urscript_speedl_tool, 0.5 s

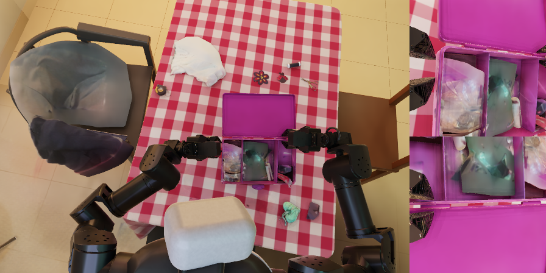R 321 1094 401, -39 86 34, 3 -35 94, 16. L 74 1122 376, 63 73 27, 1 34 -94, 24. Camera 1233, 1 94 35, 100 -2 0

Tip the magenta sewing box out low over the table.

speedl(in_tool([-0.029, 0.051, -0.120, -0.91, -0.07, -0.28]), a=5) # right
rq_move(255) # right
speedl(in_tool([0.093, -0.099, 0.005, 0.65, 0.08, 0.72]), a=5) # left
rq_move(189) # left
